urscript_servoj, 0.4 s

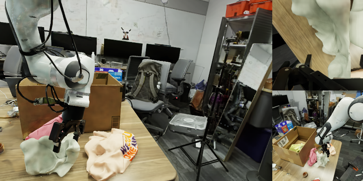R joints 9 28 -7 -127 9 135 95, 456 26 81, -32 7 -94, 93 -19 -33, 83. Camera 15 -262 465, 95 11 -28, 14 -99 10
servoj([0.1534, 0.4822, -0.1251, -2.2117, 0.1594, 2.3593, 1.6595])
rq_move(3)

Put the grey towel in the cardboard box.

servoj([0.1568, 0.5327, -0.1184, -2.2048, 0.1677, 2.4211, 1.6546])
rq_move(133)
